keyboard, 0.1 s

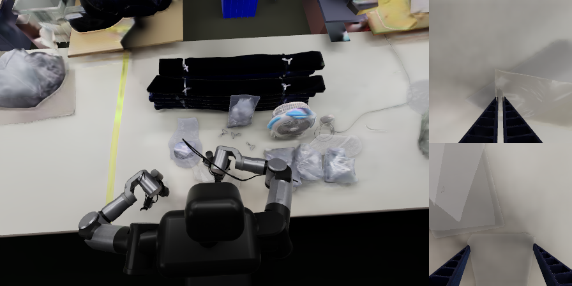R 40 1279 307, 1 100 -1, 47 0 88, 84. L -307 1274 214, 0 100 0, -88 0 47, 8. Camera 1292, -1 93 37, 100 1 0

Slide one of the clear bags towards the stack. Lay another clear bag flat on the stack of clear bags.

R> r4 x6 L> x8
